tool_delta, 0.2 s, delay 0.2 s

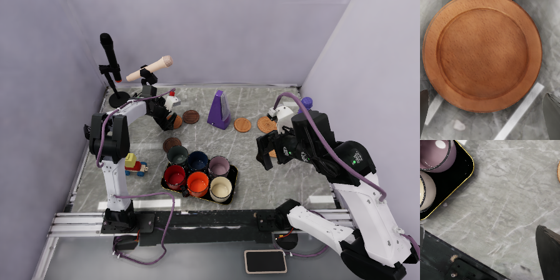R 204 555 297, -37 71 60, 85 0 52, 88. L -193 826 602, 51 79 34, 58 -2 -82, 88. Camera 858, 2 86 51, 100 -2 0

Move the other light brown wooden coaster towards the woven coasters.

R500500500500500500501 L496497517500499499501
